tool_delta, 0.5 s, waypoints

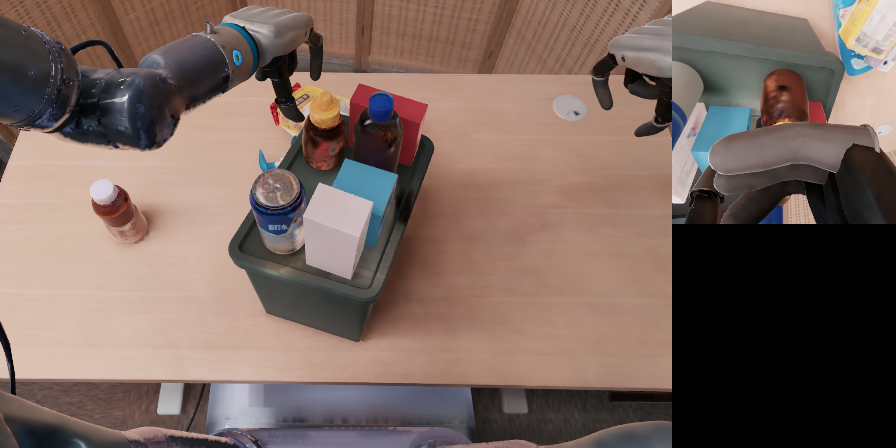R 333 450 392, -8 98 -19, -47 13 87, 40, tips -27 92 114, -46 129 133, -46 75 91, -54 66 71, -70 67 55. L -39 479 453, 40 91 -10, 27 -2 96, 62, tips -3 83 128, 11 138 140, 18 75 88, 38 80 89, 57 85 83. Camera 860, 0 87 48, 100 0 0

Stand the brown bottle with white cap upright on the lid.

R500500500500500500504t500500500i500499500 L678472473495513495507t500500500i500500500r500500500l500500500
